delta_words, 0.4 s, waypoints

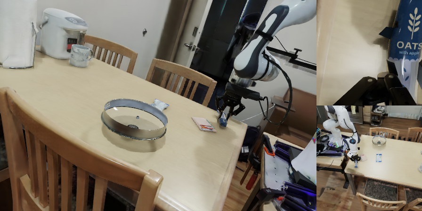R 407 335 896, 0 100 0, -98 0 20, 29. Camera 363, 10 37 92, 96 -27 0

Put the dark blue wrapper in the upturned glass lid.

R left 78 up 100 near 62 cw 6 close 13
